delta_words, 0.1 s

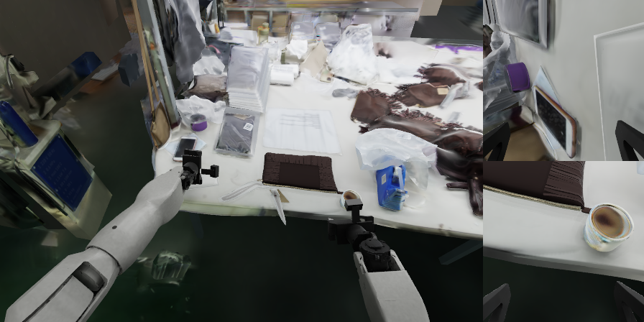R 338 726 376, 5 60 80, 99 -12 3, 89. L -182 739 637, 10 56 82, -6 83 -56, 89. Base. Camera 804, 0 75 66, 100 0 0

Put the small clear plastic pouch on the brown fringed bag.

R tipaway 0 L left 2 down 3 tipaway 0 open 1 B500500500
